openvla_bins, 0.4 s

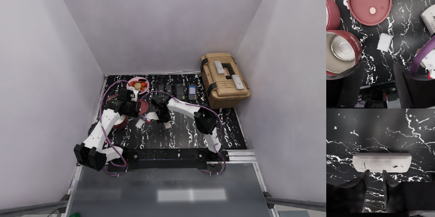R 14 85 991, -18 57 80, -41 -78 47, 25. L -196 30 877, 12 2 99, 97 22 -13, 60. Camera 952, 0 -50 -86

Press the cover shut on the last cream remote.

127 132 136 128 128 128 66 128 128 128 128 128 128 167
